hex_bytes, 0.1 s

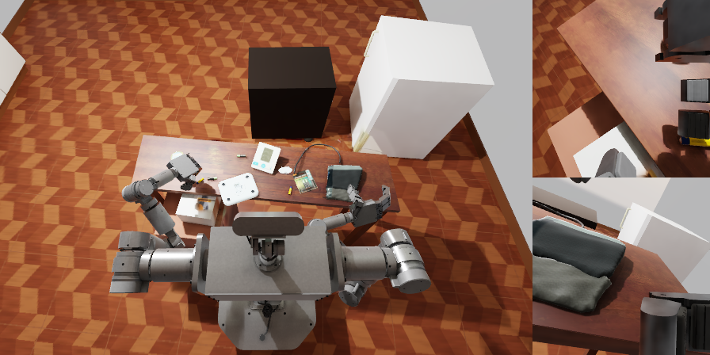R 439 1132 516, 1 35 94, -96 -27 12, 123, tips -60 -29 152, -103 -170 146, -78 -189 142, -6 -90 64. L -378 1155 588, -39 87 -30, 8 35 93, 56, tips -58 79 132, -67 141 126, -45 168 130, -11 105 32. Camera 1247, 0 89 46, 100 0 0

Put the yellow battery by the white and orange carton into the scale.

80080080080080080001F8008008008008008008008008008008008007CE83783D7C57F08B68BB800800800800800800800800800800800800
